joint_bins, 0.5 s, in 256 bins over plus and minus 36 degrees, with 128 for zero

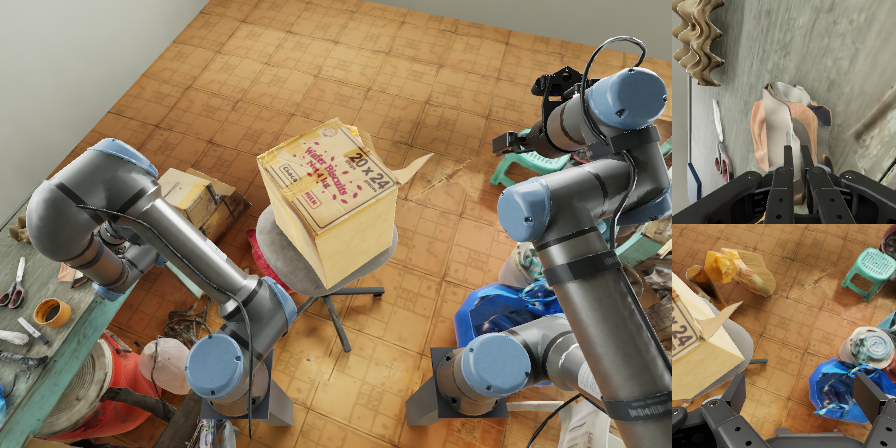R joints -72 -53 -113 -77 83 16, 368 -339 542, 47 1 -88, -1 -100 -1, 87. L joints -36 -143 -114 25 115 61, 401 799 47, -2 71 -71, 2 -71 -71, 8. Camera -162 19 1173, 50 2 -86, 0 -100 -2

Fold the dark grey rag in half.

128 128 128 128 128 128 254 126 123 128 135 131 128 8
